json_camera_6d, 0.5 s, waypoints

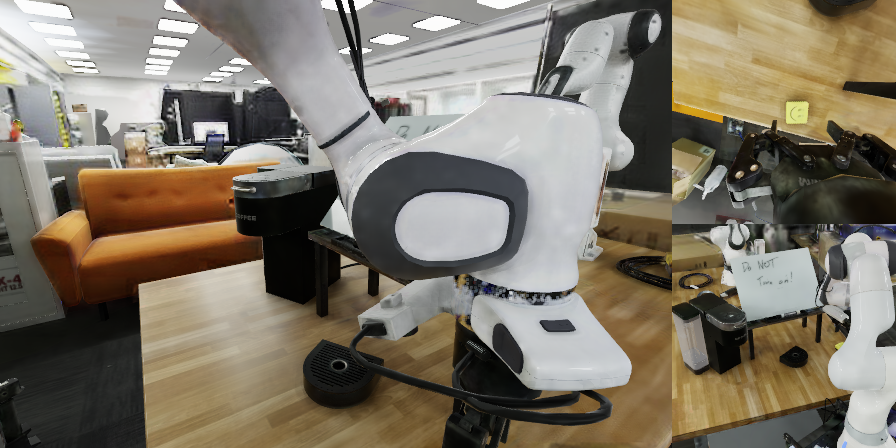R 144 244 331, 0 96 28, 68 -20 71, 88. Camera 405, 0 -96 -28
{"arm": {"position": [0.144, 0.244, 0.331], "rotation": [-0.734, -0.189, 0.652, 0.679, -0.205, 0.705], "gripper": 0.088}}

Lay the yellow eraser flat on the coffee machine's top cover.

{"arm": {"position": [0.149, 0.249, 0.333], "rotation": [-0.736, -0.189, 0.651, 0.677, -0.207, 0.706], "gripper": 0.088}}
